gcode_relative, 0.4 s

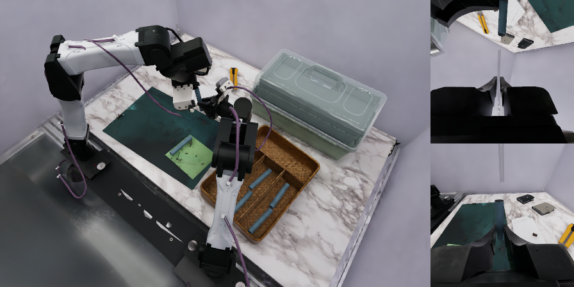R 392 66 129, -1 100 9, 100 1 -3, 17. L 386 102 280, 59 22 -78, -58 78 -23, 6. Camera -58 -349 831, 41 32 -85, 62 -79 0

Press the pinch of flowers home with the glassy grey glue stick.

T1 G91 G1 X-22.6 Y-5.4 Z-5.5 A-8.6 B7.3 C-11.6 S9.4
T2 G91 G1 X-10.2 Y22.9 Z-22.3 A-12.3 B3.3 C10.1 S0.0
